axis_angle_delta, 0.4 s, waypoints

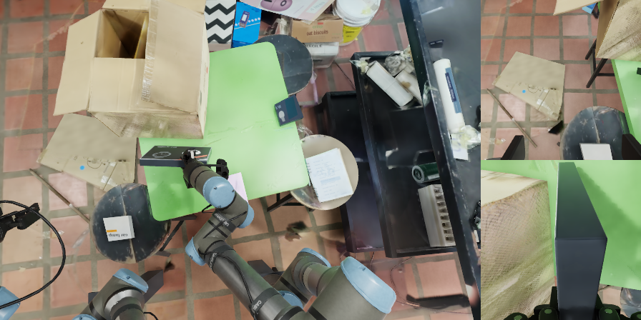R 508 -22 235, 46 38 -80, -88 11 -45, 27. L 376 378 461, 47 1 -88, 3 -100 0, 87. Camera 286 -150 1270, 20 -7 -98, -10 -99 5

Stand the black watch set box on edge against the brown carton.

right position: 0.4 0.0 -0.8; rotation: -0.68 0.04 -0.73 0.1; gripper: 0.0
